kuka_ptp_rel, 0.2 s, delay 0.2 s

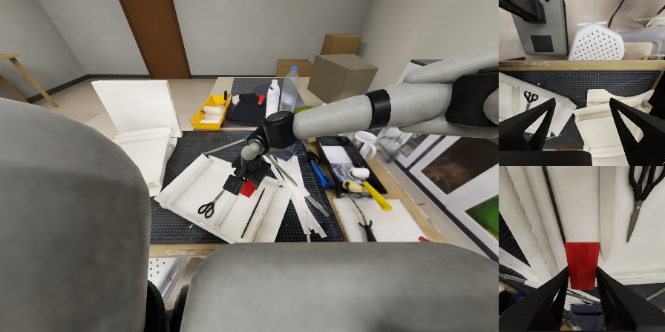R joints -82 25 -87 -111 -7 20 -69, 384 54 78, 0 0 -100, 53 85 0, 43. L joints -63 119 -67 -128 -89 -66 3, 226 408 155, 1 0 -100, 0 100 0, 89. Torso joints 554. Base. Camera 64 61 488, 70 0 -71, 0 -100 0

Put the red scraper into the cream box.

R: PTP_REL {A1 0.70, A2 -4.96, A3 0.06, A4 1.49, A5 -0.52, A6 1.67, A7 -0.45}
R: GRIP(39.5)
